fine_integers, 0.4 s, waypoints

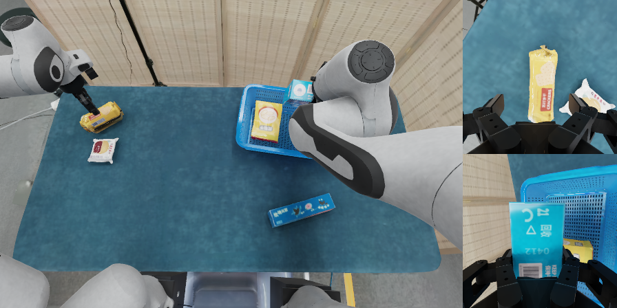R 580 -218 279, 47 -5 -88, -87 12 -47, 50. L 606 518 123, 0 0 -100, -75 -66 1, 85. Camera 135 -1 866, 39 2 -92, 6 -100 1
57957,-21832,27928,-18192,20848,-5065,5048,60589,51818,12305,28611,-12878,-52,8479

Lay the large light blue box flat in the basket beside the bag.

58220,-24460,19593,-18395,20257,-5461,2989,60592,51829,12291,28617,-12869,-61,8493
